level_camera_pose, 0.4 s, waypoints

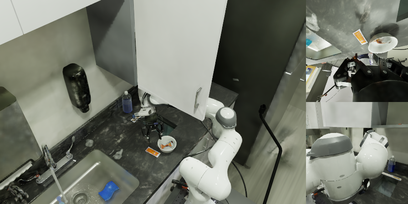R 13 1310 1023, 19 80 -57, 93 5 38, 66. Camera 1419, 0 70 72, 100 0 0
R503828506519580443593505538066

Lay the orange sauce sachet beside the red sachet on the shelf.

R497838504528593478559501581066
